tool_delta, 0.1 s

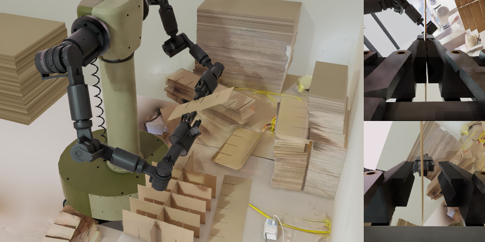R 56 1001 1483, 35 1 94, 47 87 -18, 29. L 72 1024 1676, -35 0 -94, 47 87 -18, 1. Camera 1388, 0 56 83, 100 0 0

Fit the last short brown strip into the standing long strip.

R500498506501500500501 L500500500500500500499
